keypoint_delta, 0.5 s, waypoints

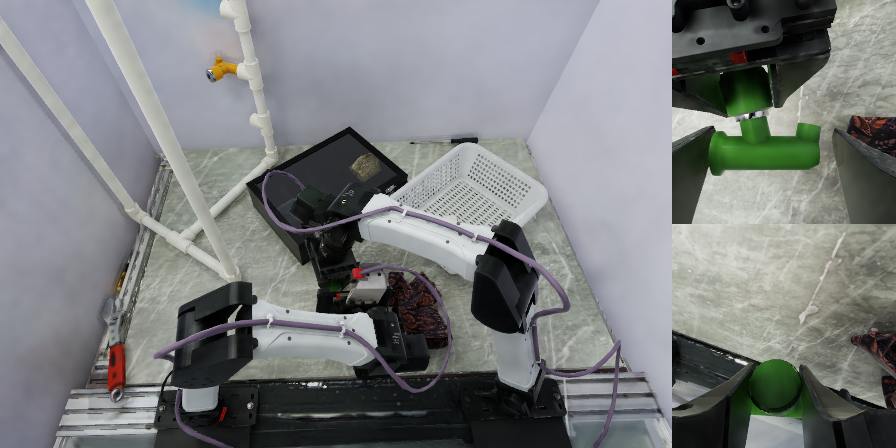R -26 724 349, -21 98 6, 93 18 33, 33. L -3 727 315, -22 38 90, 97 22 14, 88. Camera 851, -2 82 57, 100 2 0

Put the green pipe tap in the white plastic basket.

R503495542518505508494498497 L490498495505500501496500499
